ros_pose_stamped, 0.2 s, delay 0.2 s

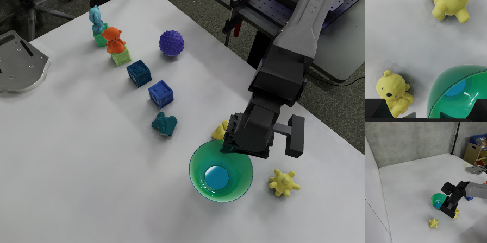R 537 164 71, 15 9 -98, 86 48 18, 38. Camera 756 258 627, -29 -34 -89, -75 66 -1
pose: {position: {x: 0.5373, y: 0.1641, z: 0.0707}, orientation: {x: 0.504, y: 0.859, z: 0.076, w: 0.043}}
gripper: {position: 0.0375}

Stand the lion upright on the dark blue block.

pose: {position: {x: 0.5379, y: 0.1621, z: 0.0753}, orientation: {x: 0.504, y: 0.860, z: 0.074, w: 0.045}}
gripper: {position: 0.0376}
